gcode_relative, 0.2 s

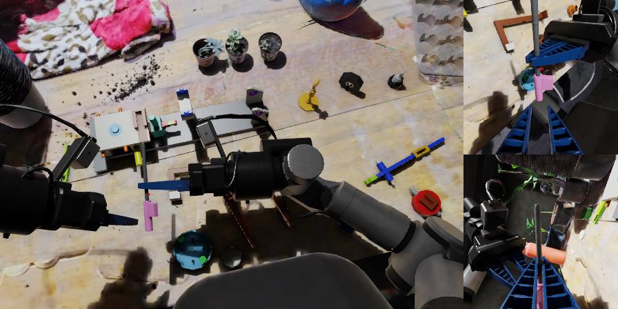R 333 110 167, 12 99 7, 27 3 -96, 6. L 272 148 187, -14 -62 -77, -27 -72 64, 22. Camera 144 -7 841, 30 -6 -95, -21 -98 0

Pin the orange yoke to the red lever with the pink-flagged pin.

T1 G91 G1 X0.0 Y0.0 Z0.0 A0.0 B0.0 C0.0 S0.0
T2 G91 G1 X0.4 Y0.9 Z0.9 A0.0 B0.0 C0.0 S21.1
